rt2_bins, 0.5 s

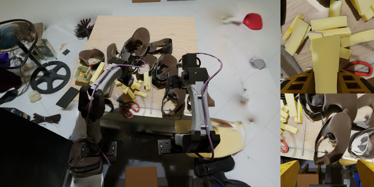R 272 -235 256, 40 2 -92, 0 -100 -2, 80. L 379 51 119, 16 -8 -98, -61 -79 -4, 24. Camera -145 -29 963, 47 0 -88, -4 -100 -2

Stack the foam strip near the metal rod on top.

0 128 164 91 128 134 123 84 137 139 127 127 131 96 201
